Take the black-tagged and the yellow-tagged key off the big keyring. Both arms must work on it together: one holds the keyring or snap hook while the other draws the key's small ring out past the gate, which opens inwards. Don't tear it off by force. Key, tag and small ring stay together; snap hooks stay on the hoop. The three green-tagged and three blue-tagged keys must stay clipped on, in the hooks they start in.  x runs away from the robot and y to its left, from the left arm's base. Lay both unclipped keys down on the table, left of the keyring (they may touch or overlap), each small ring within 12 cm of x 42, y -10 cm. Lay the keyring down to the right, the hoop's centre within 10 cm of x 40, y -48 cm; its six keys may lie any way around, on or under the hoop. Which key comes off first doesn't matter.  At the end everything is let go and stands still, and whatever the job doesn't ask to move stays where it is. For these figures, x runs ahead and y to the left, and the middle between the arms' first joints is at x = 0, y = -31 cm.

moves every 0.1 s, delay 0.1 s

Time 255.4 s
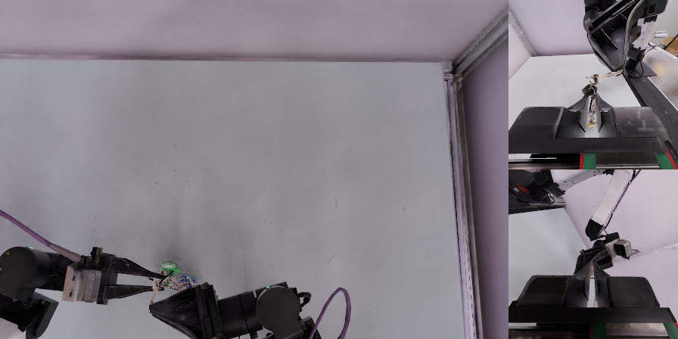C578 R465690235403497476493410543007 L465706244599500490490497401013

R500498499
R500498499
R500498499
R500498499
R500498499
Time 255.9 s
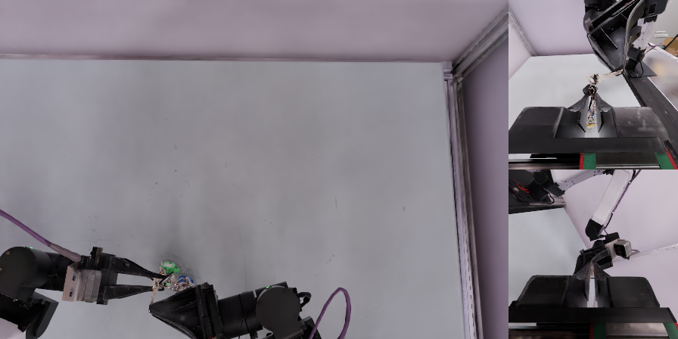C578 R465690235403497476493410543007 L465706244599500490490497401013

R500498499
hold
R500498499
hold
hold
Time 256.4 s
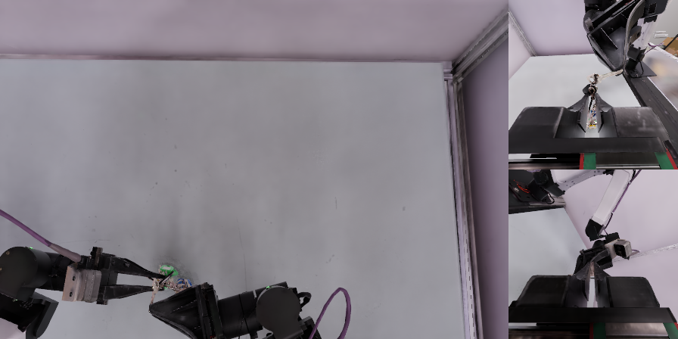C578 R465690235403497476493410543007 L465706244599500490490497401013

hold
hold
hold
hold
hold
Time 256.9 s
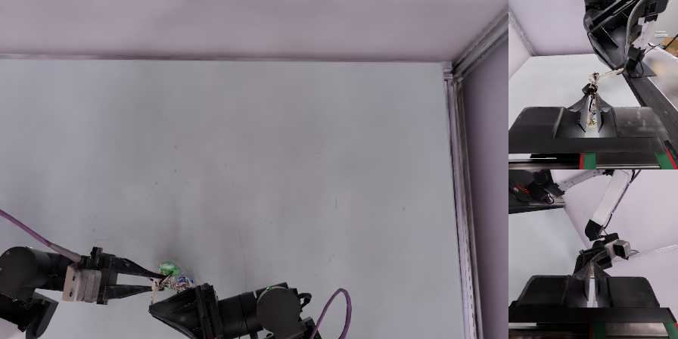C578 R465690235403497476493410542007 L465706244599500490490497401013

hold
hold
hold
hold
hold
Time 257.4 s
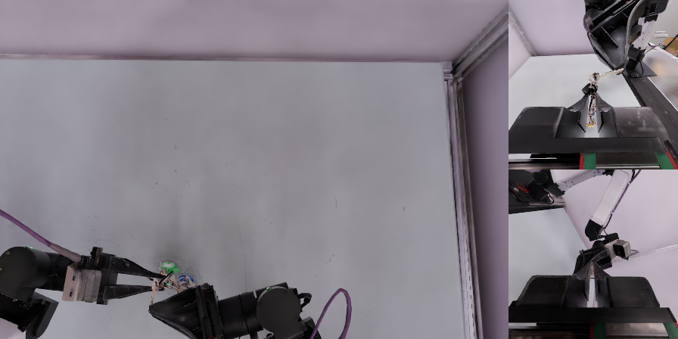C578 R465690235403497476493410542007 L465706244599500490490497401013

hold
hold
hold
hold
hold
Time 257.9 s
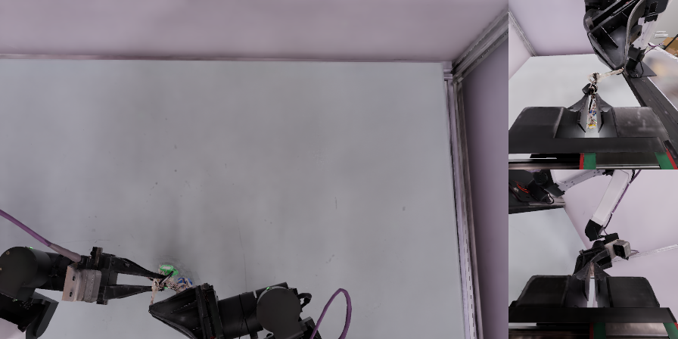C578 R465690235403497476493410542007 L465706244599500490490497401013

hold
hold
hold
hold
hold
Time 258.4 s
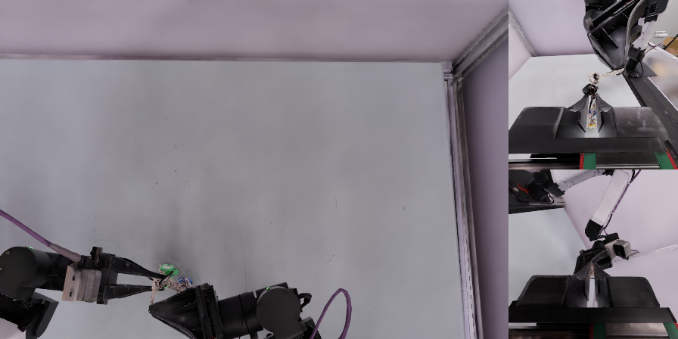C578 R465690235403497476493410542007 L465706244599500490490497401013

hold
hold
hold
hold
hold
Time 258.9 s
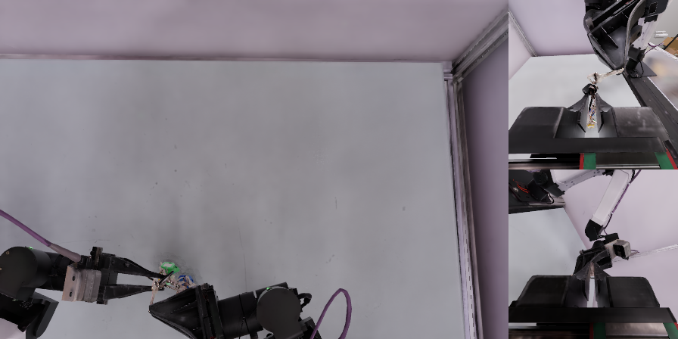C578 R465690235403497476493410542007 L465706244599500490490497401013

hold
hold
hold
hold
hold
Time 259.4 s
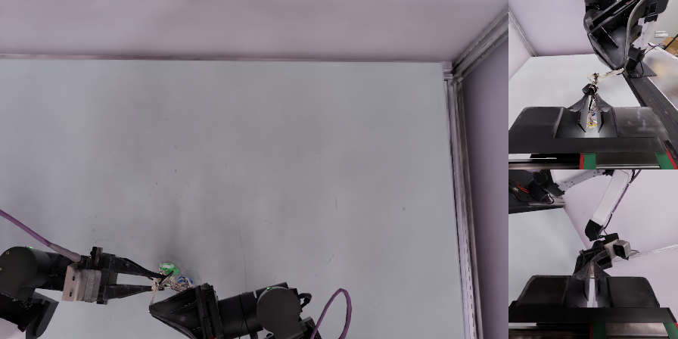C578 R465690235403497476493410542007 L465706244599500490490497401013

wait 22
L500501501
L499502501
L499502501500500500487
L499502501500500500487
L499502502500500500493
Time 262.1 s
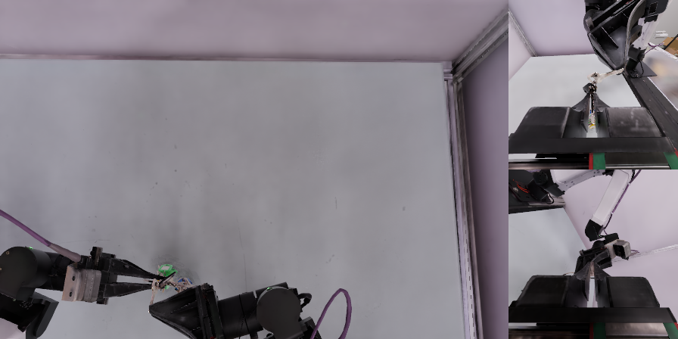C578 R465690235403497476493410542007 L465706244599500490490497401007

L500502502500500500494
L500502502500500500494
L500502502500500500494
L500502501
L500502501
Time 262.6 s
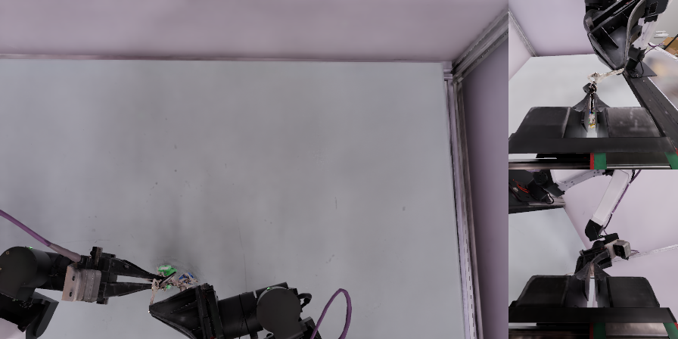C578 R465690235403497476493409542007 L465705244599500490490497401007

L499502501
L499502501
L500502501
hold
hold
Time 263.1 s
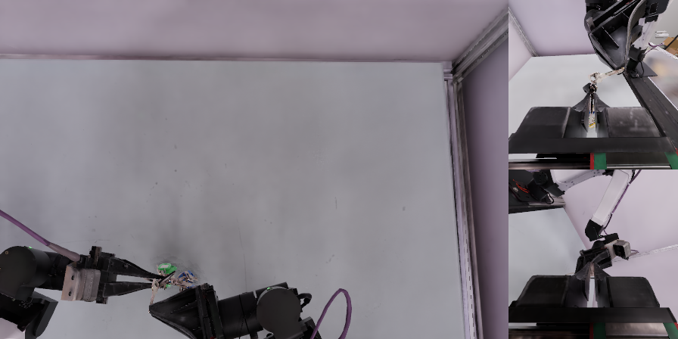C578 R465690235403497476493409542007 L465705244600499490490498401007

hold
hold
hold
hold
hold
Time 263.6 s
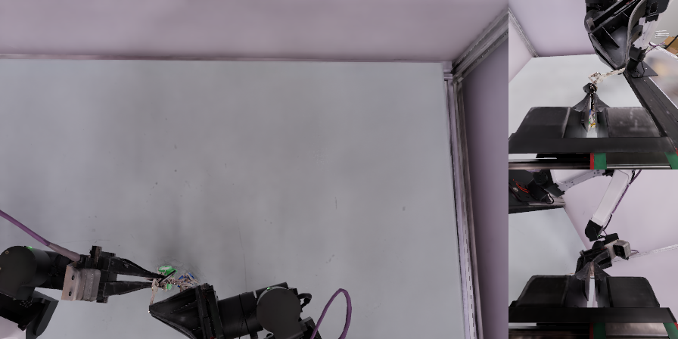C578 R465690235403497476493409542007 L465705244600499490490498401007

hold
hold
hold
hold
hold
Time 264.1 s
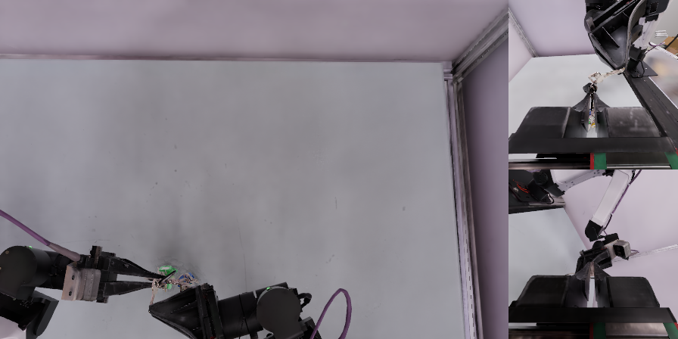C578 R465690235403497476493410542007 L465706244599499490490498401007

hold
hold
hold
hold
hold
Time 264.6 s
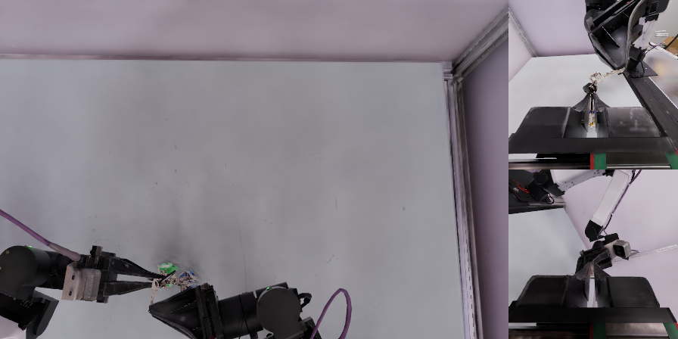C578 R465690235403497476493410542007 L465706244599499490490498401007

hold
hold
hold
hold
hold
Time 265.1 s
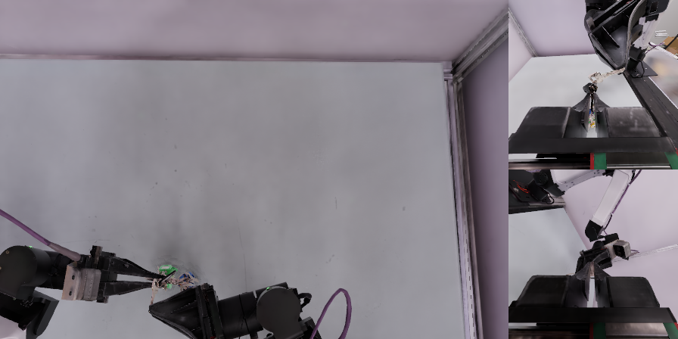C578 R465690235403497476493410542007 L465706244599499490490498401007

hold
hold
hold
hold
hold
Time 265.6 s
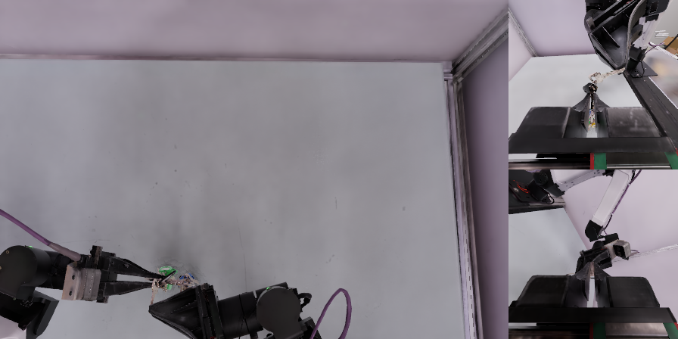C578 R465690235403497476493410542007 L465706244599499490490498401007

hold
hold
hold
hold
hold
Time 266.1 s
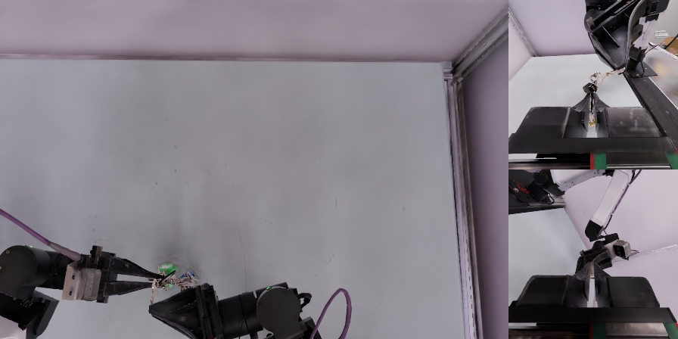C578 R465690235403497476493410542007 L465706244599499490490498401007

hold
hold
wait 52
L500500500500500500514
L500500500500500500506
hold
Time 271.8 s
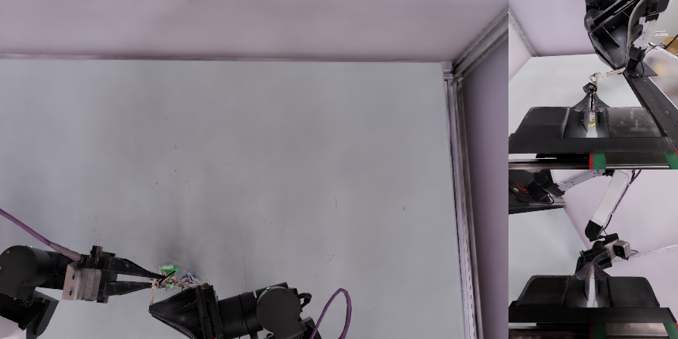C578 R465690235403496476493409541007 L465706244599500490490497401012

R500503500 L500499500501500499495
R500504500496500499494
R500504500496500499494
R500504500496500499494 L500498501
R500505500496500499494 L499496502
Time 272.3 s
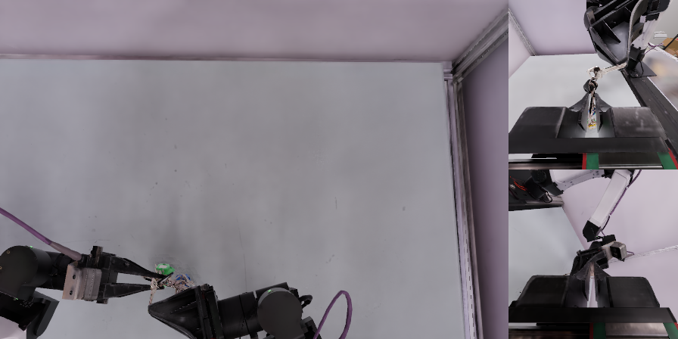C578 R465688235403496476494408539007 L465706244599500490490496401011

R500506500496500499494 L499494502
R500506500497500499494 L499495502
R500506500 L499495502
R500506500 L499495502
R501505499 L499495502
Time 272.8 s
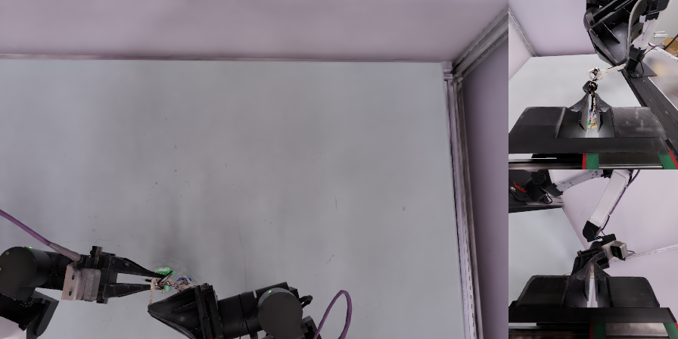C578 R465688235403496476494409541007 L465706244599499490490497401011

R501505499 L499495502
R501504499 L499495502
R500503499 L499495502
L499495502
L499496502
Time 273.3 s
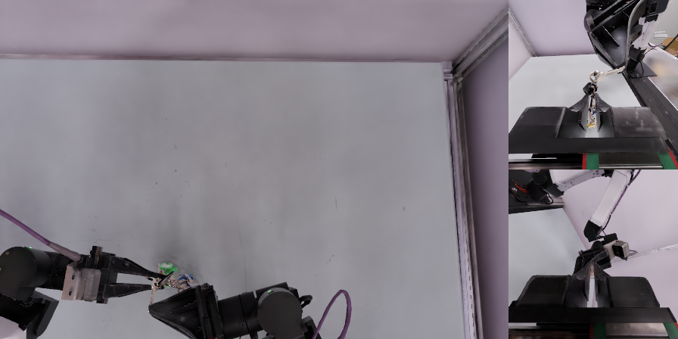C578 R465689235403496476494409542007 L465706244599499490490497401011

L499496502
L499496501
L500496501
L500497500
L500498499
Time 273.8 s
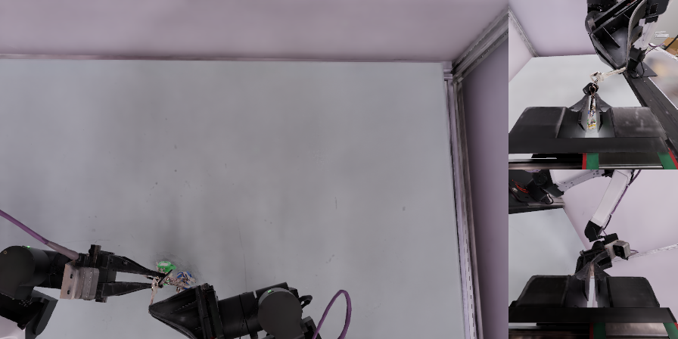C578 R465690235403496476493409542007 L465705245600499490490498401011

hold
hold
hold
hold
hold
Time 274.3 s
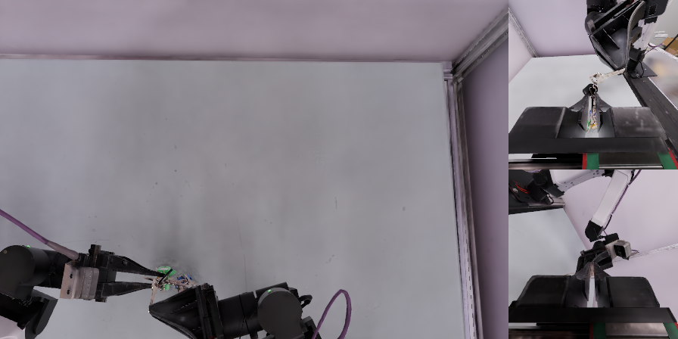C578 R465690235403496476493410542007 L465705245599499490490498401011

hold
hold
hold
hold
hold
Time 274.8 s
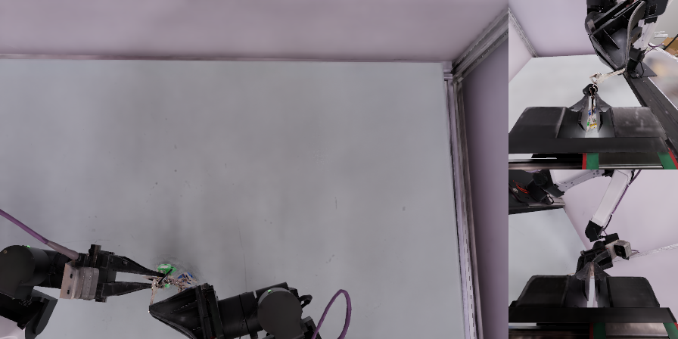C578 R465690235403496476493410542007 L465705245599499490490498401011

hold
hold
hold
hold
hold
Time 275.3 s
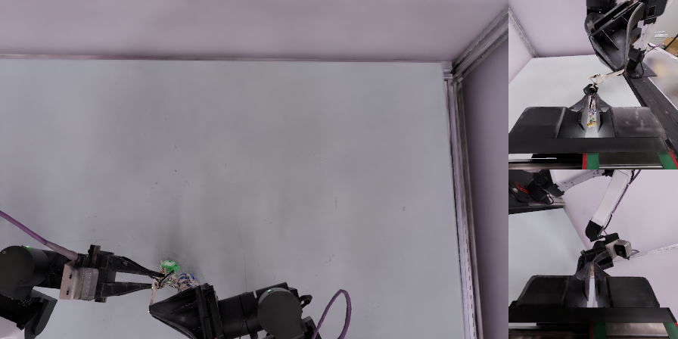C578 R465690235403496476493410542007 L465705245599499490490498401011

hold
hold
hold
hold
hold
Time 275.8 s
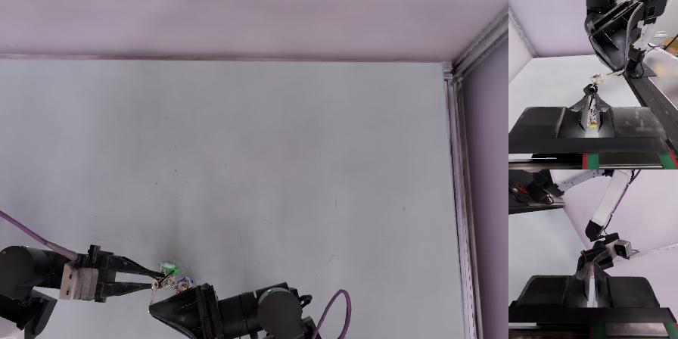C578 R465690235403496476493410542007 L465704245599499490490498401011

hold
hold
hold
hold
hold
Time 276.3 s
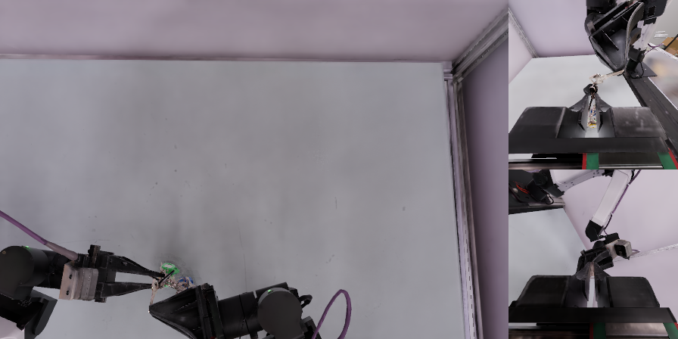C578 R465690235403496476493410542007 L465704245599499490490498401011

hold
hold
hold
hold
hold
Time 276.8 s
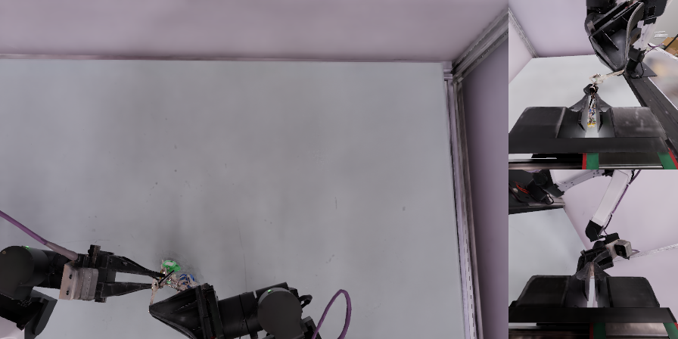C578 R465690235403496476493410542007 L465705245599499490490498401011

hold
hold
hold
hold
hold
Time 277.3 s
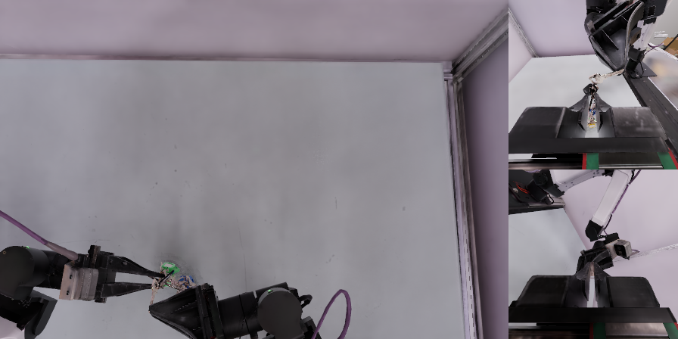C578 R465690235403496476493410542007 L465705244599499490490498401011

hold
hold
hold
hold
hold
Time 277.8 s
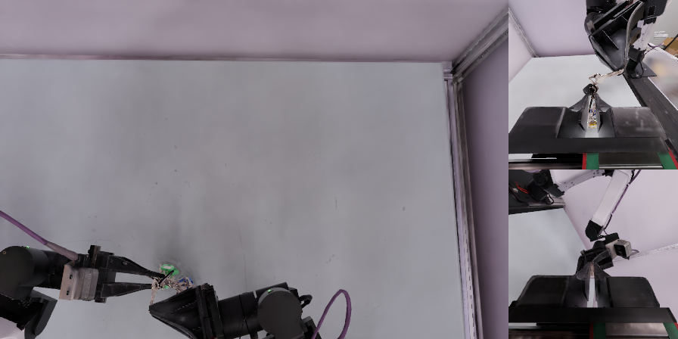C578 R465690235403496476493410542007 L465705244599499490490498401011

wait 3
L500499501
L500498500
L500498500500500500495
L500498500500500500495
L500498500500500500495
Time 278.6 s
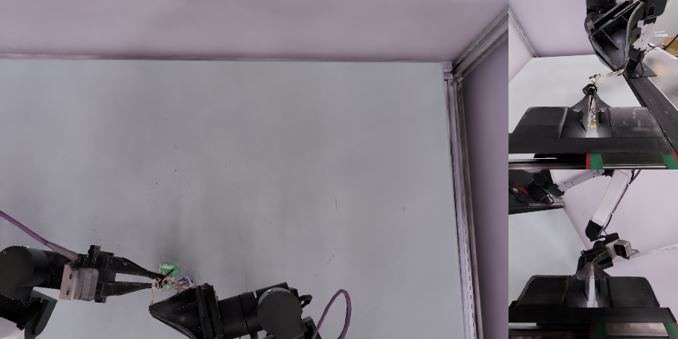C578 R465690235403496476493410542007 L465705244599499490490498401008

L500498500500500500495
L500498500500500500495
L500498500500500500495
L500498500500500500505
L500498500
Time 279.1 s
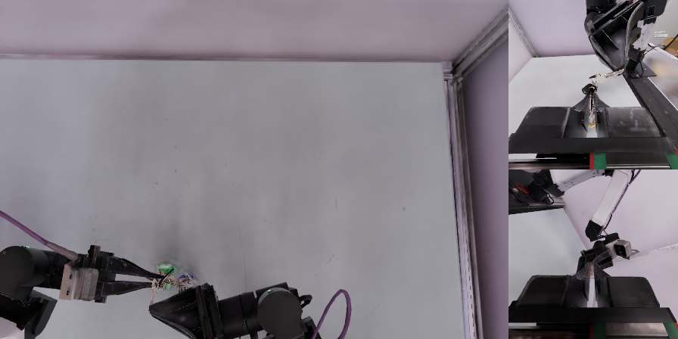C578 R465690235403496476493410542007 L465705244599499490490498401007

L500498500
L501498501
hold
hold
hold
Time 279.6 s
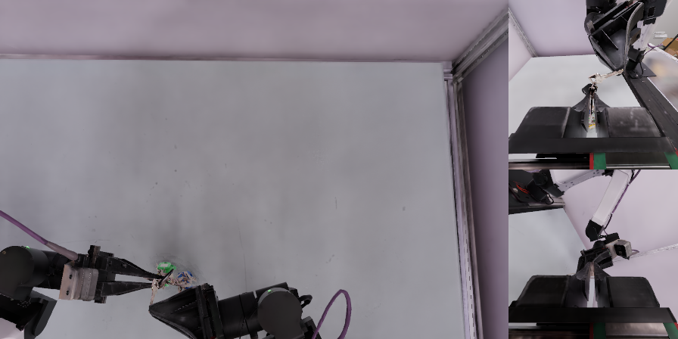C578 R465690235403496476493410542007 L465705244599499490490497401007

hold
hold
hold
hold
hold
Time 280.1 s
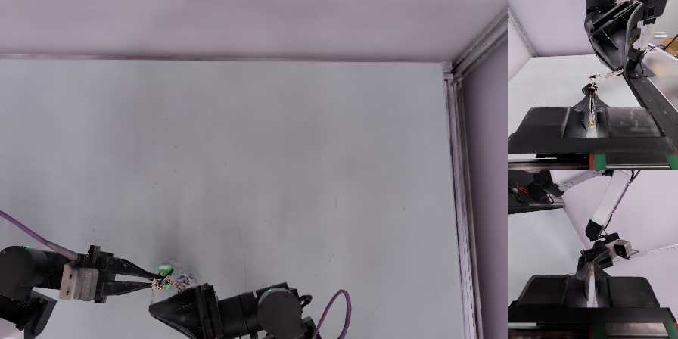C578 R465690235403496476493410542007 L465705244599499490490497401007

hold
hold
hold
hold
hold
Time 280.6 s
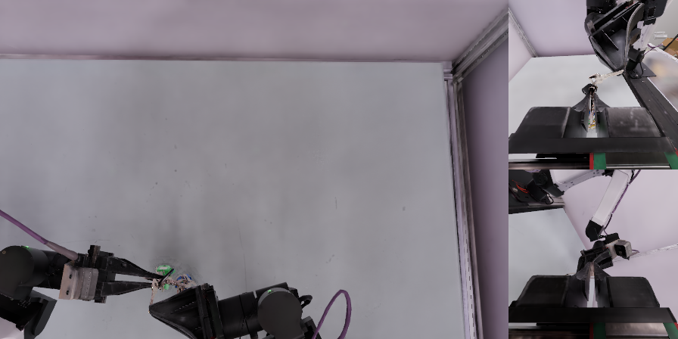C578 R465690235403496476493409542007 L465704244599499490490497401007

hold
hold
hold
hold
hold
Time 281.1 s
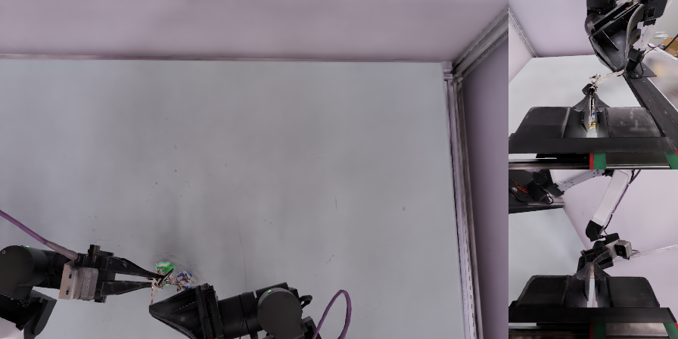C578 R465690235403496476494409542007 L465704245599499490490498401007

hold
hold
hold
hold
hold
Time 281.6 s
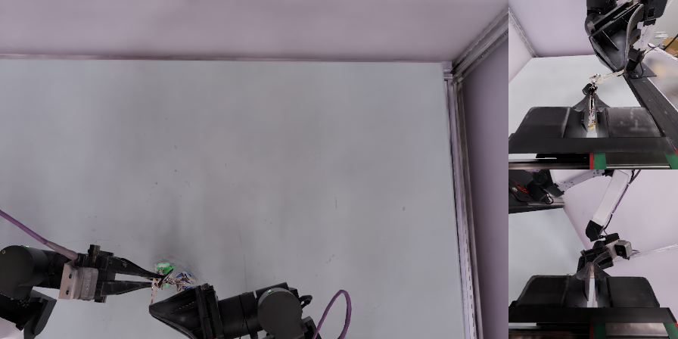C578 R465690235403496476494409542007 L465704245599499490490498401007

hold
hold
hold
hold
hold
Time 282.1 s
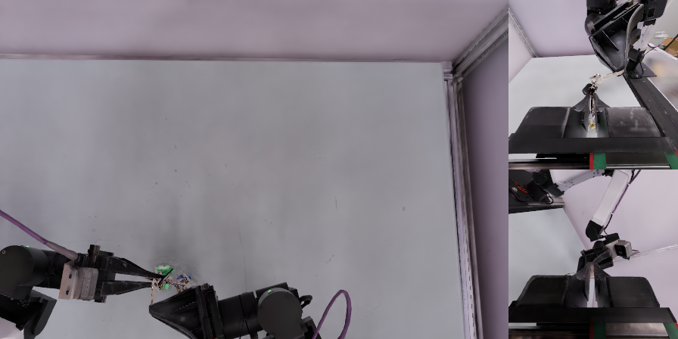C578 R465690235403496476494409542007 L465704245599499490490498401007

hold
hold
hold
hold
hold
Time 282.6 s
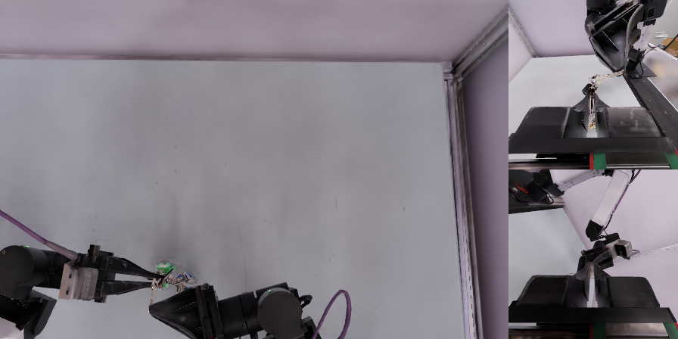C578 R465690235403496476493409542007 L465704245599499490490498401007

hold
hold
hold
hold
hold
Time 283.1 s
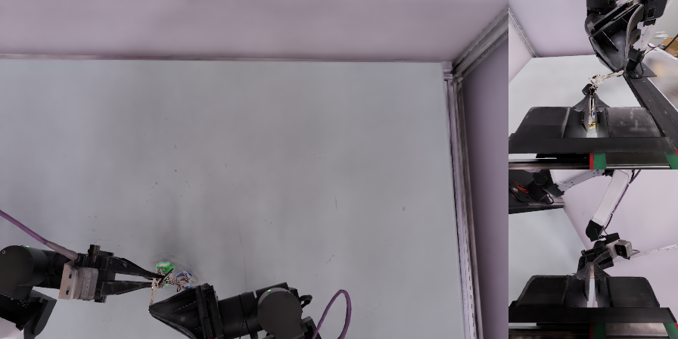C578 R465690235403496476493409542007 L465704245599499490490498401007

hold
hold
hold
hold
hold
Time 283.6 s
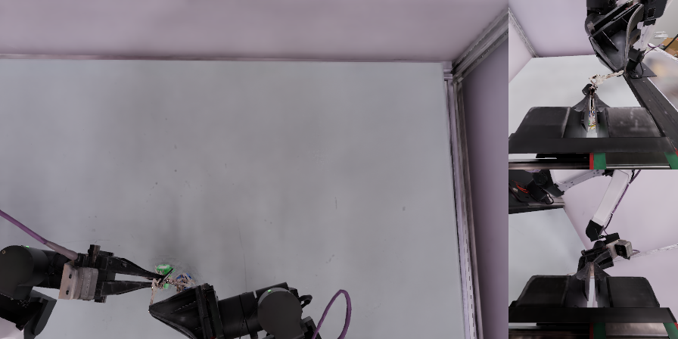C578 R465690235403496476493409542007 L465704245599499490490498401007

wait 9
R501503497507500502494
R501507494515499504494
R501512490521499506494
R501515488525499507494
R501515489528500509494
R500515489530499509494
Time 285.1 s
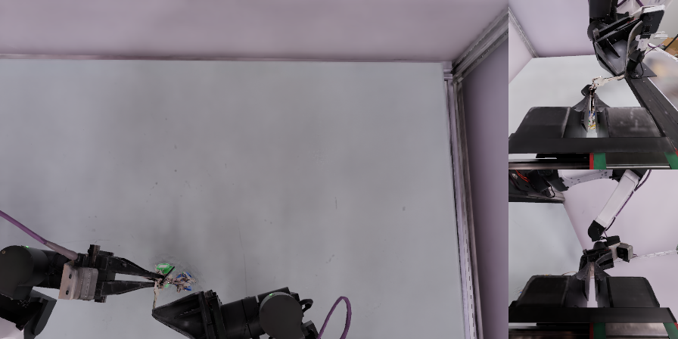C578 R465693233403496475496405530007 L465704245599499490490498401007

R499517490530499509494
R498517493530499509494
R498513495523500507494
R498512495521500506494
R498509494519500506494
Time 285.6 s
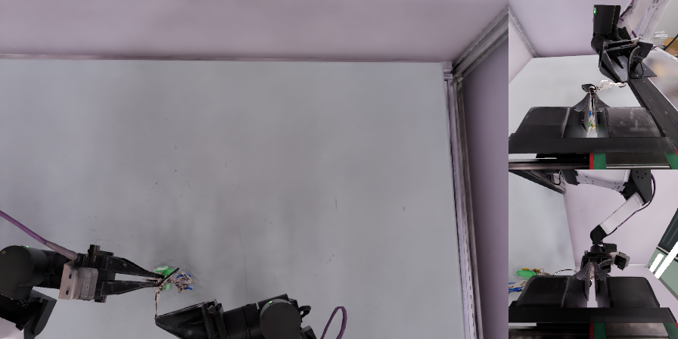C578 R466699230404496472504400500007 L465704245599499490490498401007

R498511494519500506494
R498511494514500505494
R498510493515499505494
R498509492516499505494
R498510490518499505494
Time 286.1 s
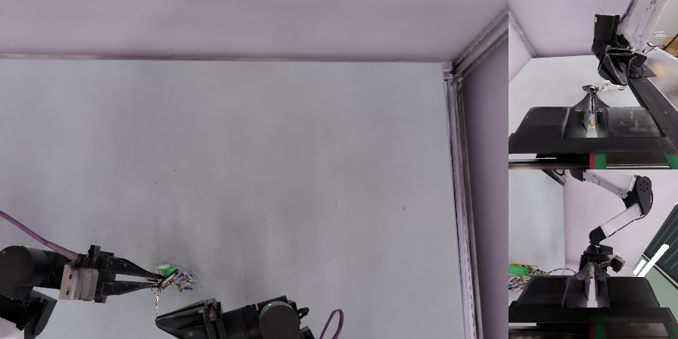C578 R466701229404495473510402482007 L465704244599499489489498401007

R498509491514499504494
R499507492510499503494
R499505493506498502494
R499505493504498501494
R499504492503498501494
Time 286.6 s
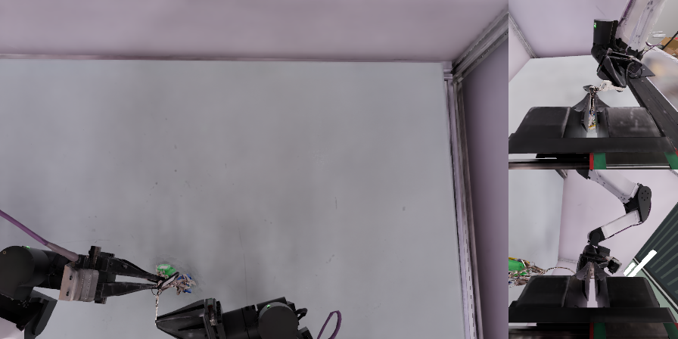C578 R465703228404496473513406469007 L465704244599499488488498401007

R499504492503498500494
R499504493
R499503493 L499500502
R499503494 L499500502
R499502495498497500494 L499500503
